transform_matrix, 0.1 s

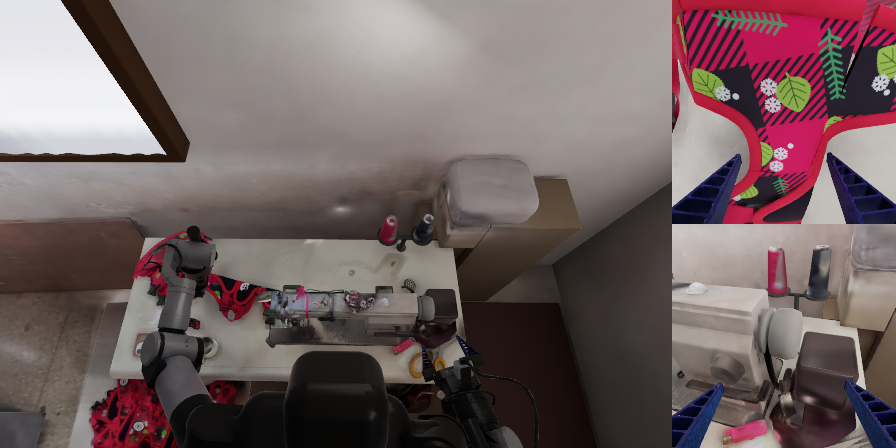R 238 -318 200, 92 25 -30, 26 -96 0, 103. L 453 439 89, 3 24 -97, 100 -2 3, 77. Camera 64 -34 1297, 45 2 -89, 1 -100 -1
right matrix: 0.289 0.265 0.920 0.238 0.075 -0.964 0.254 -0.318 0.954 -0.004 -0.299 0.200; gripper: 0.103
left matrix: 0.016 0.999 0.030 0.453 0.972 -0.022 0.235 0.439 0.236 0.025 -0.971 0.089; gripper: 0.077

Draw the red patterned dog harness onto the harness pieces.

left matrix: 0.015 0.997 0.071 0.450 0.966 -0.033 0.257 0.476 0.258 0.065 -0.964 0.092; gripper: 0.037
